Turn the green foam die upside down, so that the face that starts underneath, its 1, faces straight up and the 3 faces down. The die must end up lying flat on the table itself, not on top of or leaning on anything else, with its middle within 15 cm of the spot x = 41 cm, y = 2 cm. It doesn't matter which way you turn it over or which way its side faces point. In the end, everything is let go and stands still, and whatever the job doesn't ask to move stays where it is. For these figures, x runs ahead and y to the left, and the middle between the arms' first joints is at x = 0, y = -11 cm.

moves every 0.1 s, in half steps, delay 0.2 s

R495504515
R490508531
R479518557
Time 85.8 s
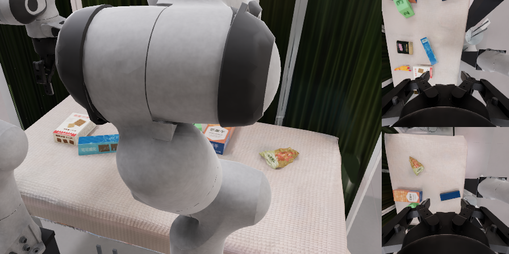C534 R529619441502600500475500403085e496534327 L406618474502600499476500403085e375535359

R470528580
R465534587495498503500
R461542594493498505500
R462544601493496505500
R461546602495496505500
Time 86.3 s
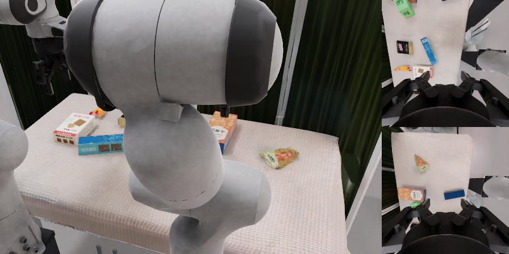C534 R526620450504600502476503403085e497532333 L406618474502600499476500403085e375535359

R461546604495496505500
R459548604495494505500
R460548602495494505500
R460552602497492506500
R460554600497490506500
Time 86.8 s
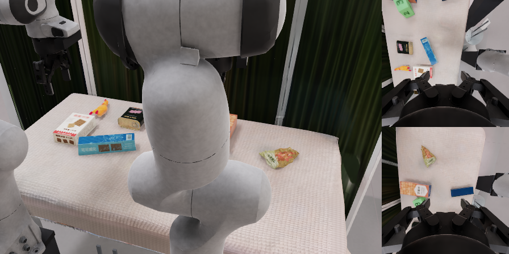C534 R520627466504600502481502402085e501527351 L406618474502600499476500403085e375535359

R460556598497490506500
R461558596495490505500
R463560597495488503500
R465560597495486503500
R467564597495486503500
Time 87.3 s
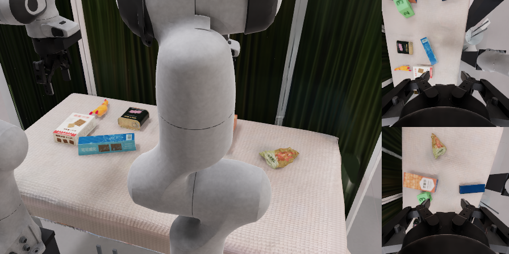C534 R514634481502600501488502401085e504527370 L406618474502600499476500403085e375535359

R469568596498484502500
R473570595498482500500
R476574591498480500500
R477576587496478497500
R477578587496476497500
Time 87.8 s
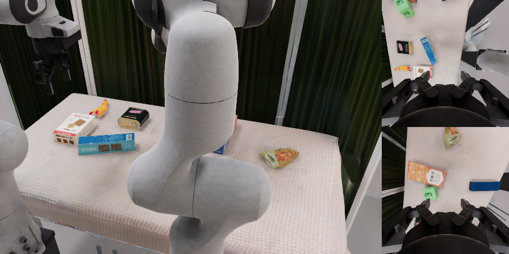C534 R508644497500600501495501400085e506531387 L406618474502600499476500403085e375535359

R480582582498476498500
R481580574498478500500
R486576562498482498500
R490566553498484498500
R492550543498486498500
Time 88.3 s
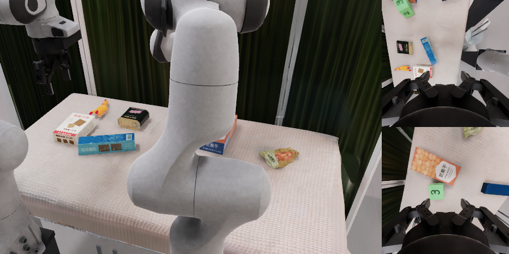C534 R503656509499600500506500400085e508538403 L406618474502600499476500403085e375535359

R493542533498488498500
R497538526500490498500
R498536520500492498500
R499536516501494496500
R499534516501494496500
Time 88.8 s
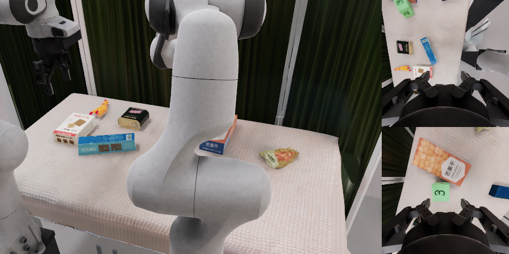C534 R502663514499600499511500401085e508543410 L406618474502600499476500403085e375535359

R499534516501494496500
R499534516498494498500
R499530516498494498500
R501526515
R501520515
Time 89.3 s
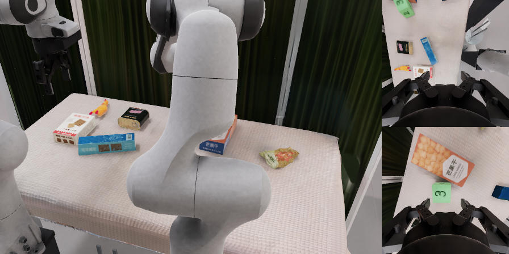C534 R501667515499600500512500401085e509545412 L406618474502600499476500403085e375535359

R502516513501494496500
R502514511501494496500
R500516510
R500514508
R500512508
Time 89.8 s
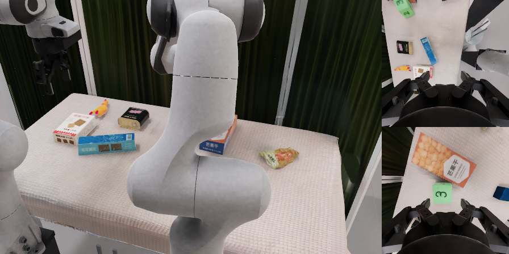C534 R501668516500600500513500401085e509546413 L406618474502600499476500403085e375535359

R501508504
hold
hold
R502496498
R500496498
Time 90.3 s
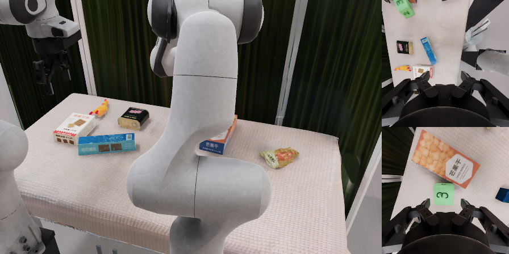C534 R501670517500600499515499401085e509547415 L406618474502600499476500403085e375535359

R500496498
R501496496
R501496496
R501496496
R501496496
R501496496
R503508507500502500500
R503518515
R503544515
R503570517
R501586515
R499590514
R499574514
R499556514
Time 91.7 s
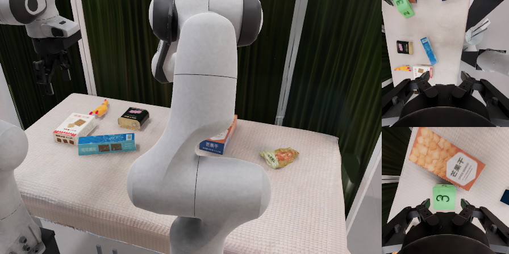C534 R502677517500600500515500401085e509550418 L406618474502600499476500403085e375535359

R499534514
R499518514
R500510512500504500460
R498508512500504500460
R498508510500504500460
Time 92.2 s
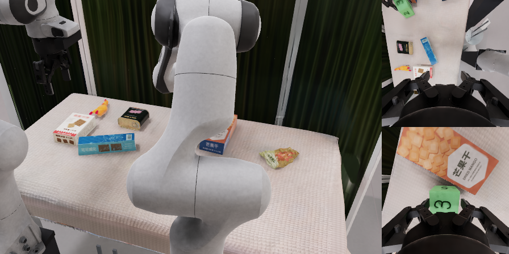C534 R502685518500600499515499401085e509554422 L406618474502600499476500403085e375535359

R498510508500504500460
R499512504500504500460
R500514502498504500460
R500512502498504500460
R500510502
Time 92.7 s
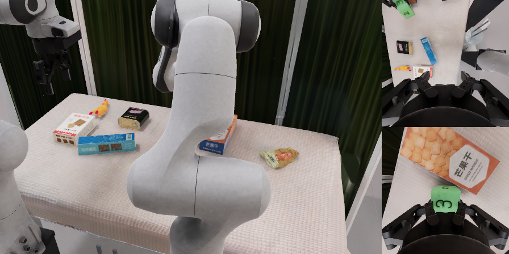C534 R502684519500600500515500401056e509554422 L406618474502600499476500403085e375535359

R500508502
R500508502
R500508502
R498496502 L510508510
R495484503 L520516520496498497500
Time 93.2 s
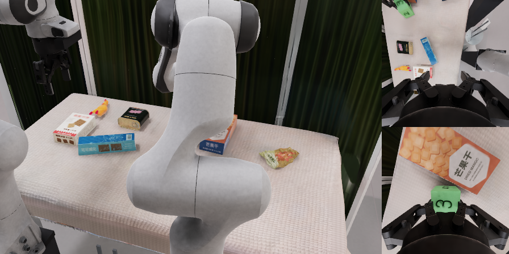C534 R502685519500600500513500401056e509555423 L406618474502600499476500403085e375535360

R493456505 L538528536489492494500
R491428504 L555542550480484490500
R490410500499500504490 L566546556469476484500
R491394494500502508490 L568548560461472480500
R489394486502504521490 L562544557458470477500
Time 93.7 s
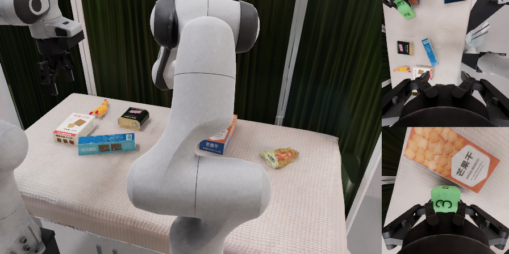C534 R501682521501600500513499401056e509554422 L409620476505600496480497402085e376533365

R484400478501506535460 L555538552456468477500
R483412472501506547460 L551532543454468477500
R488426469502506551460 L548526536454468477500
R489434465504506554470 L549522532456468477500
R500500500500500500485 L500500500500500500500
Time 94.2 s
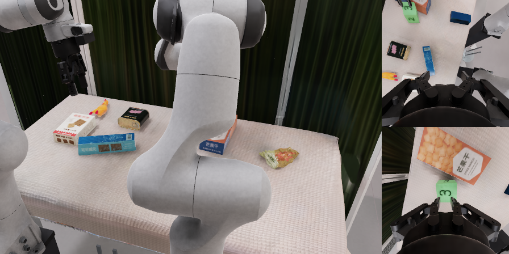C534 R499669523487599501508503400022e511550418 L418627485521595476497476403085e381527388

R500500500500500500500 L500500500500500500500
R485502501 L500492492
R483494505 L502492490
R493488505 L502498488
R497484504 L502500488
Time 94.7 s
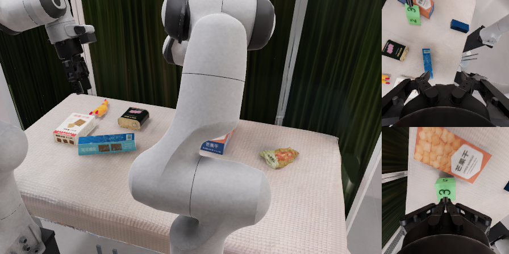C534 R500668523478598501505502400001e515550417 L420629487527592470501469405085e383527396

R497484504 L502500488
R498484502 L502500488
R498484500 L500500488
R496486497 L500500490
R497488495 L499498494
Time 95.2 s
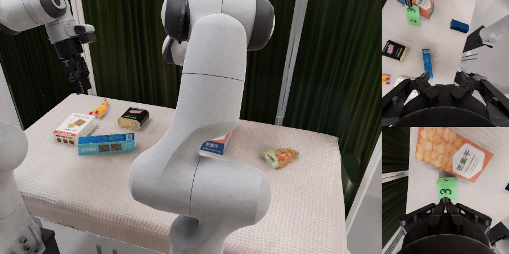C534 R500668524478598502505503400001e515550418 L420629487527592470501469405085e383527396

R497490493
R497492493
R497494493
R498496491
R500500490
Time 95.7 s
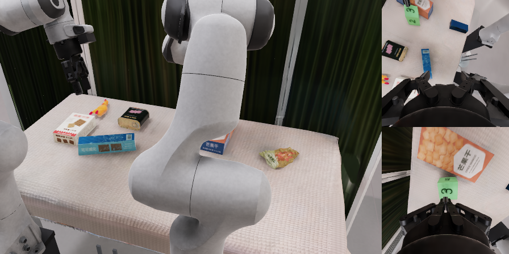C534 R500667524478598503505504400001e515550417 L420628486527592470501469405085e382527394

R500502490
R500502492
R499500494
hold
hold
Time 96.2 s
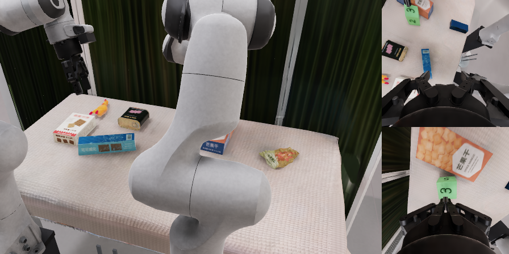C534 R500666523477597502505504400001e515549417 L420628486527592470501469405085e382527394

hold
hold
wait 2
R502504502499498496540
R504508501500498492540
R506514501499494484540
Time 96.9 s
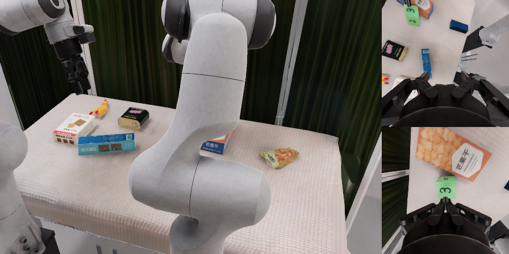C534 R500666523477597502505504400002e515549416 L420628486527592470501469405085e382527394

R510520500499492475540
R514526503498490469540
R515530505497492465540
R515536507498494467531
R516540511498496469518
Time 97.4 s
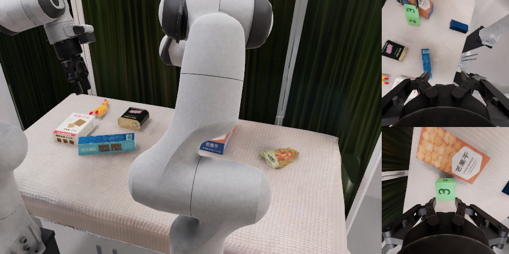C534 R500668522484599501511502401060e513549417 L420628486527592470501469405085e382527394

R516548513499498475505
R517554516500500480500
R517560520501500486500
R514564521502502488500
R514562521502502488500
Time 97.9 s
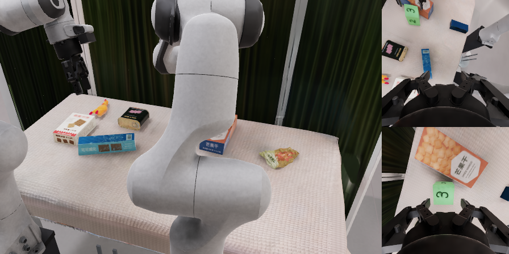C534 R500672521495600499514499401085e510550418 L420628486527592470501469405085e382527394

R512556521502502488500
R510550520500502488500
R508542520502500488500
R508536522502500490500
R508536522502502490500
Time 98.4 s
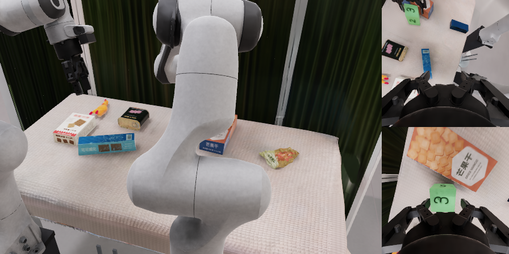C534 R501680521496600499514499401085e510554422 L420629486527592470501469405085e382527395

R510532520502502490500
R510532520502502490500
R510532520502502488500
R510528520502500488460
R510524520502500488460
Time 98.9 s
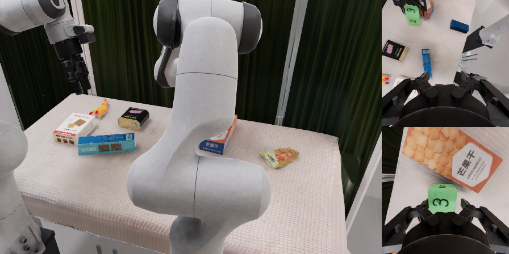C534 R501683520495600499514499401085e510555423 L420628486527592471501469405085e382527395

R508520520502502490460
R508518520502502490460
R508520520500502490460
R508520520500500490460
R507518518501500494460
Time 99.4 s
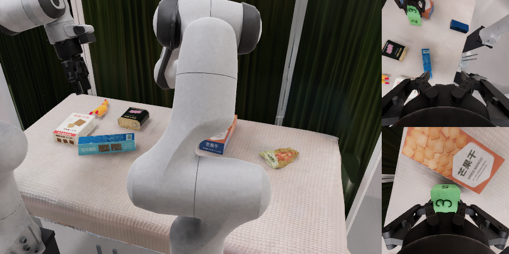C534 R501684521497600499514500401056e510556423 L420629486527592470501469405085e382527395

R506516513
R507516507
R507516505
R505516505
R506516503
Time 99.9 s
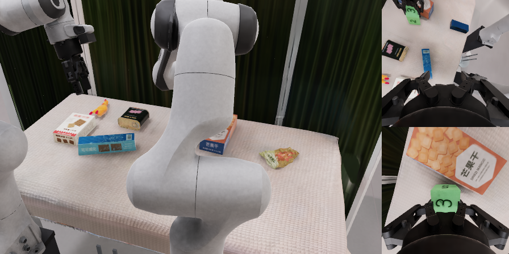C534 R502685523500600500514500401056e509556424 L420629486527592470501469405085e382527395

R506516503
R506516503
R506516503
R506516503
R506516503
R506516503
R504516503
R504514503
R504516501
R504514501
R504514501
R504514501
R502502500
R500488500
R496460499
R493430496
R491428494
R491412486497502506490 L509508508498498500500
R488406479498502512490 L517514518494496497500
R485406475497506526490 L531522529485488491500
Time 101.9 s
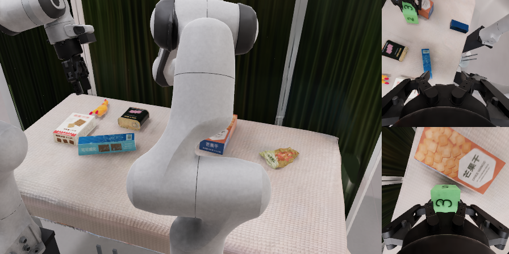C534 R502681525501600501514501401056e509556423 L420629486527592470501469405085e383527396

R479408471498508542490 L542528537476480485500
R480416468500508553490 L547528540467474479500
R485426464501508559490 L543526541461470478500
R483432460503506560490 L537522540458466475500
R478436457503506560490 L533518537458464475500
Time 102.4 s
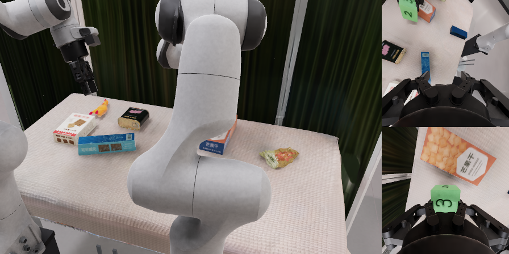C534 R500669526484599502508504400056e513551419 L426632489534586463506459409085e385527405

R470436457505506560490 L531514537458464475500
R464434456505506558490 L532512535460464476500
R462432456505506558490 L532510533460464474500
R462432454507506558490 L532508533460464474500
R460430453507506558490 L533508531460464474500
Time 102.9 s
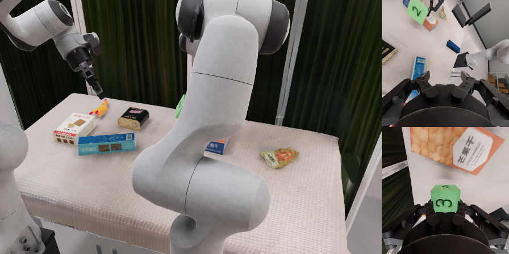C534 R499663524451587506498506400056e523550416 L432636493554569451515435425085e388531422

R461432451509506559490 L533506531460464476500
R459432451509506559490 L533506531460464476500
R459434451509508557490 L533504531460464476500
R456436453511508557490 L533504529460464476500
R454438452511510559490 L531504529460464476500
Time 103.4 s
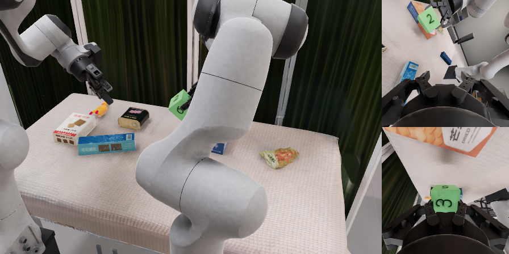C534 R495656519425565512489505401056e530550412 L439638496572546448517416448085e390537434

R452440452511510559490 L531504527460464476500
R450442452513510560490 L532502525460462476500
R448446451513512560490 L535502521460462476500
R445446448513512560490 L537502518460462476500
R444448444512512553490 L539500510463466479500
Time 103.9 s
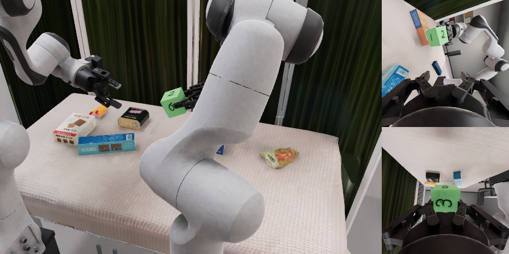C534 R489650512409536519481502402056e536550409 L446640500586523455512404474085e390542443

R446452444512510545490 L535498507471472482500
R451454450511510537490 L529496506476476485500
R459454459511510529490 L521492506482480488500
R466458467512508521490 L517492505487484491500
R473460470511508516490 L513492505491486494500
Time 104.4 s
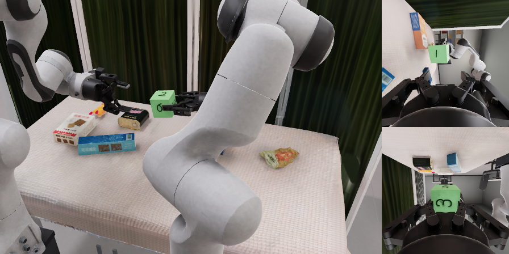C534 R480647503403511523476497403056e541551408 L453642500594506465504400494085e390546447

R476462475510506512490 L511492506493488495500
R480462476510506510490 L511494506495488495500
R480462476511506508490 L511494506496488497500
R482462476511508508490 L511496506496488497500
R483462474509508508490 L511498504496488497500
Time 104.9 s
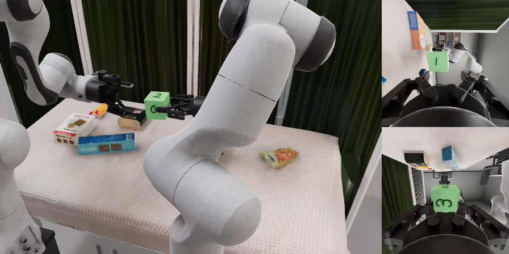C534 R476646499403505524476497403056e541551407 L456641500595502467502400498085e391546447

R484462477509508508490 L509500506496488499500
R490462480509506506490 L505500505496488499500
R493462484509506504490 L503500507498488500500
R494462487509506504490 L500500508498490500500
R496462487509506504490 L500500508498490500500
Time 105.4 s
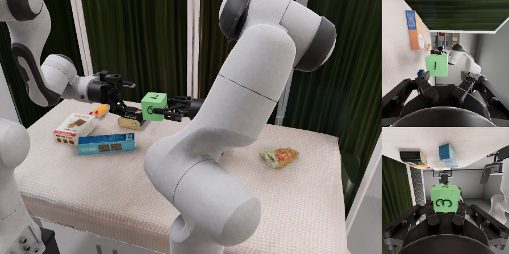C534 R474646497403503524476496403056e541551407 L458641499595500468500400499085e391546447

R496462487509506504490 L500500508498490500500
R496468487508506502490 L501502506498490502500
R498478487504504499490 L499502504500494502500
R500488492
R499494496 L498494502
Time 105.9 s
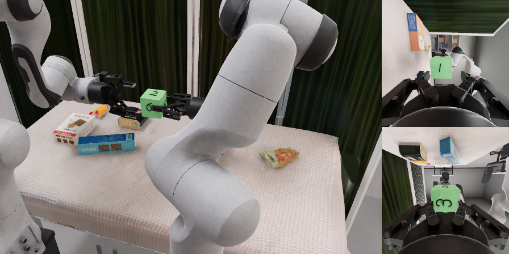C534 R473642497404500527473499404056e541549405 L458641500596500471500400500085e391546447

L498492502
R499502504 L498492500
R499504506 L500494498
R499504506 L500496498
R499504506
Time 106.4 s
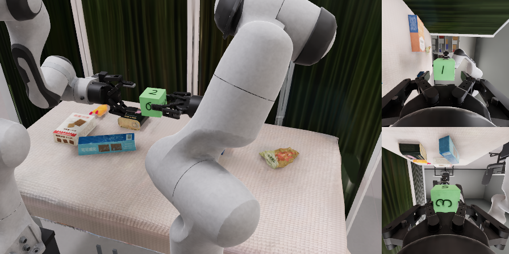C534 R473641495404501527473500404056e539547403 L458641501596500473500400500085e391546447

R499504506
R499504506
R499504506
R499504506
R499504506 L509508494
R499502506 L519512487
R501502506 L540512481
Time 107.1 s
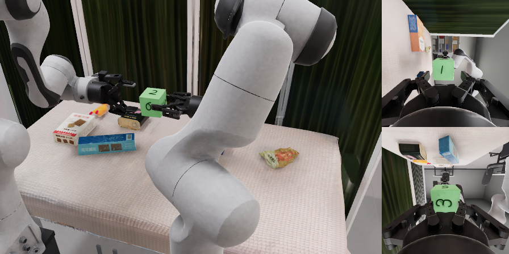C534 R473641495404501527473500404056e539547403 L458641500596500473500400500085e391545446

R501500506 L559510479
R501500504 L567506479
L567504479
L552502484
L539500489
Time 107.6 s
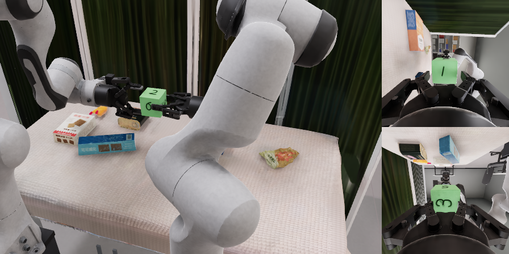C534 R473641496404500527473500404056e540548403 L466642497596500472500400501085e393545446

L522500494
L511500498
L504500499502498500460
L504500499502498500460
L504500499502498498460
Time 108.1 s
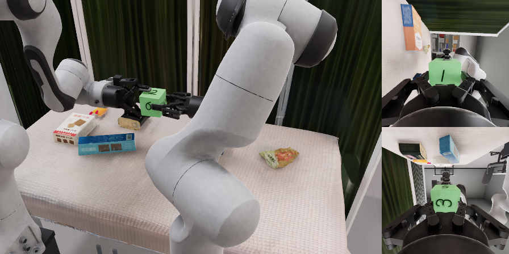C534 R473641496404500527473500404056e540548404 L471642495596500472501400501084e395545445

L504500499502500498460
L507498497502500498460
L507498497502500498460
L505498497502500498460
R496500497 L505498497
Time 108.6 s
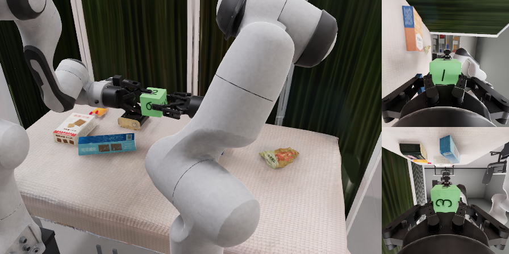C534 R474641496404500528472500404056e540548404 L471643496596501473501400501057e395545445

R496500497 L503498496
R496500497 L503498496
R494500497 L503498496
R496500497500500500529 L503498496
R496500497500500500529 L503498496
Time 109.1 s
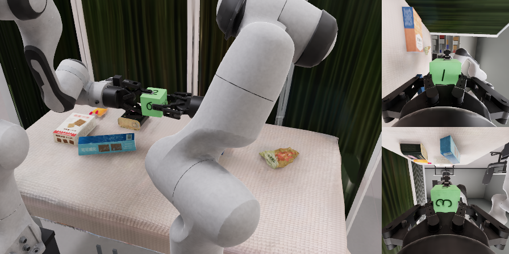C534 R474641496404500528472500404056e540548404 L472643496596501474501400500057e395545445

R496500497500500500530 L503498496
R498500498500500500523
R502500498500500500510 L495500503
R508500500 L488500508
R521500498 L471500511
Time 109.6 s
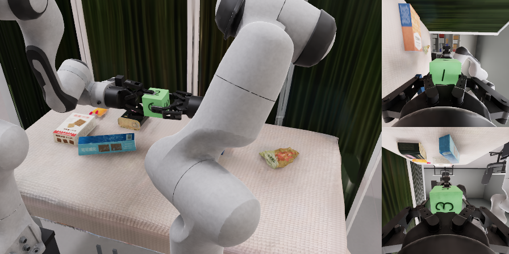C534 R472641496404500527473500404085e539548404 L473642494596500472500400499057e396544445

R532500494 L455500512
R556498486 L436500502499498504490
R578496479 L424502491500500508490
R592480469 L427504476502502519490
R598464466 L435502467505502527490
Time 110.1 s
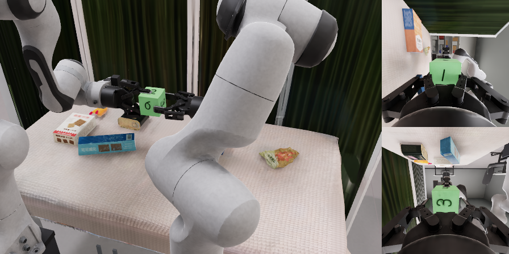C534 R476642496404500528472500404085e540548403 L469642496597500475500400500057e394544444

R585456470 L450502466504502529490
R569434473 L458506465505500538490
R552418476497496495500 L462508466503500545490
R533424478497494495500 L469510471502500541490
R523432478497494493500 L471510470503500545490
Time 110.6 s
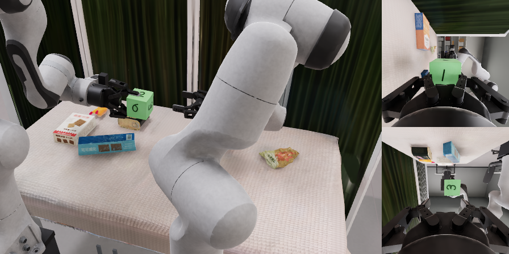C534 R491637492405498530470501405085e542546398 L459643493596514477513401497057e391538436

R515442476497494495500 L469512470504498550490
R511462478496496497500 L467518469505498556490
R509478477 L466516467505496556490
R506490479 L468514467507496558490
R506494479 L469516470507496558490
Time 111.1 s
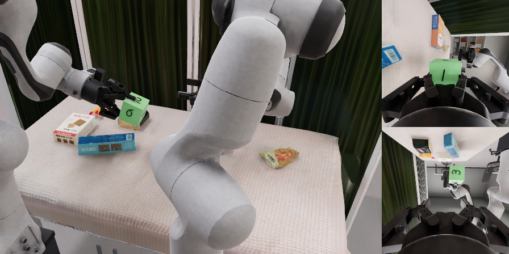C534 R494626492404499528472502404085e537540393 L455645489590539480539408495057e390531421

R506494481 L473516472509496559490
R508492481 L474518475509496557490
R507492485 L476520479509496557490
R505494487 L475522481509494557490
R502498492 L476524485509494557490
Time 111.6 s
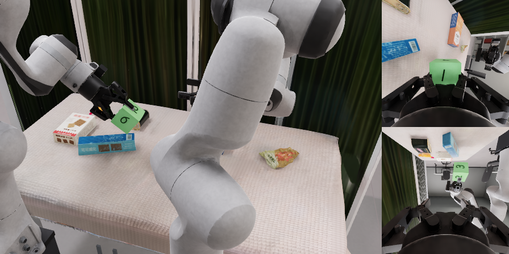C534 R494626491404499528472500404085e536540392 L451649483572568485568427494057e388527405

R499500496 L478524488511494557490
L481524492512494555490
L483524495514494556490
L486524497514494554490
L488526500514494554490
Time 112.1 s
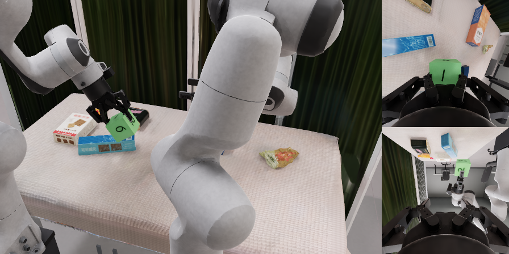C534 R495625489404500528472500404085e535538391 L447654479545589490589455495057e389527397

L487532504514494552490
L484538507514494552490
L487548512512494543490
L493560513510494534490
L501580516506496522490
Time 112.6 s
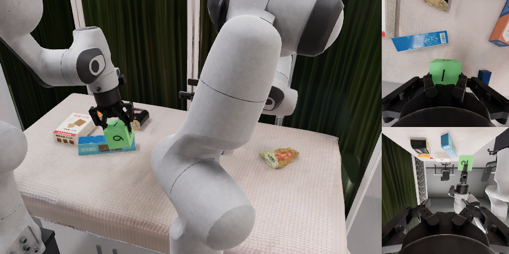C534 R495625489404500528472500404085e535538391 L444660475512599496599488496058e392527396

L505596517504498511490
L508600520
L513598519
L515586519
L518574520
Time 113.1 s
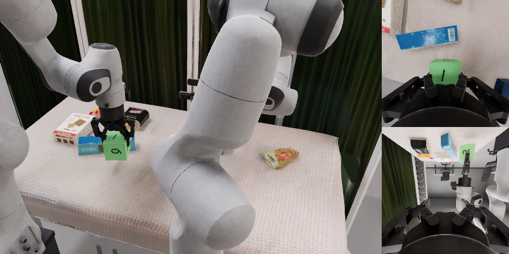C534 R495625489404500528472500404085e535538391 L441672474498600500600502499058e396528406

L518556522
L518542524
L519528526
L521516527
L521510527503502496528
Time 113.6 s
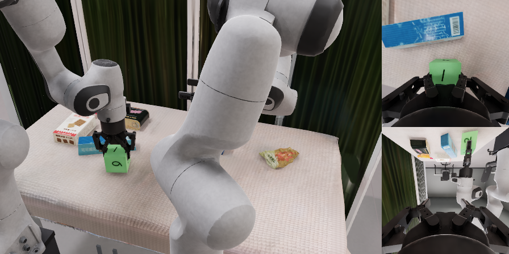C534 R495625489404500527473500404085e535538391 L441683473498600499600502499058e398531418

L521508527503502496528
L522508525503502496528
L522508525503502496520
L518510520500502498507
L511510514
